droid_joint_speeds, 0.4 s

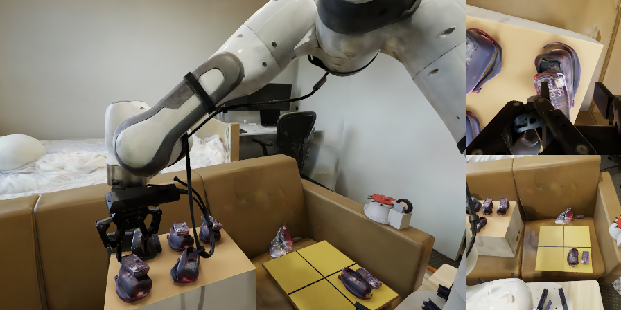R joints 9 39 33 -101 -18 134 44, 507 425 409, -7 10 -99, -9 99 11, 49. Camera 1 467 776, 81 -52 -28, -54 -84 0

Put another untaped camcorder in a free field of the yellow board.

[-0.01, 0.02, 0.02, 0.02, -0.01, -0.03, -0.01, 0.43]
